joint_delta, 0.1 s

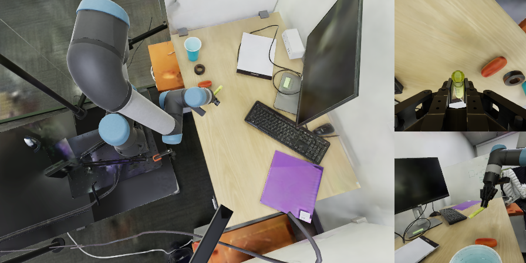R joints -201 -77 146 -177 -64 -228, 458 84 130, 42 31 -85, -53 84 5, 15. Camera 235 -334 1093, 9 26 -96, 94 -33 0

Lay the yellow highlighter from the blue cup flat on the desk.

R334617539422633267485
